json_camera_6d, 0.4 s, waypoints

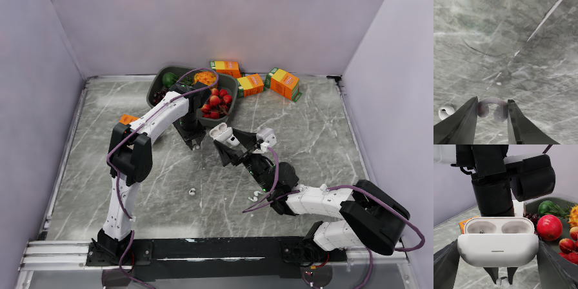R 28 -24 833, -61 -79 7, 72 -51 47, 68. L -83 -3 1028, -8 45 89, 84 -45 31, 26. Camera 961, 1 -53 -85
{"right": {"position": [0.028, -0.024, 0.833], "rotation": [0.338, -0.333, -0.880, 0.718, -0.513, 0.470], "gripper": 0.068}, "left": {"position": [-0.083, -0.003, 1.028], "rotation": [-0.537, -0.770, 0.344, 0.840, -0.448, 0.308], "gripper": 0.026}}

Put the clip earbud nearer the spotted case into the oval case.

{"right": {"position": [0.028, -0.023, 0.834], "rotation": [0.337, -0.335, -0.880, 0.719, -0.512, 0.470], "gripper": 0.027}, "left": {"position": [-0.125, -0.053, 0.994], "rotation": [-0.536, -0.826, 0.172, 0.825, -0.470, 0.313], "gripper": 0.019}}
